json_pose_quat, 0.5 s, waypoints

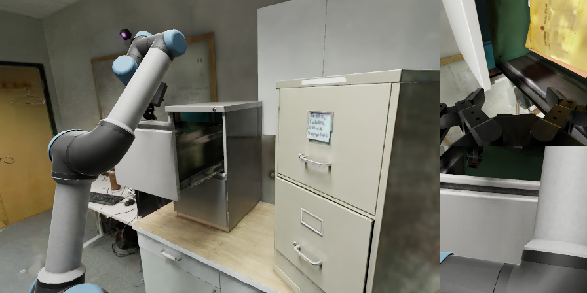R 514 218 684, 77 39 -51, -55 0 -83, 85. Camera -183 -561 739, 81 54 -23, 54 -84 -4
{"arm": {"position": [0.514, 0.218, 0.684], "rotation": [0.450, -0.679, 0.544, -0.204], "gripper": 0.085}}

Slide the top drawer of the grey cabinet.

{"arm": {"position": [0.428, 0.216, 0.734], "rotation": [0.436, -0.648, 0.532, -0.327], "gripper": 0.017}}
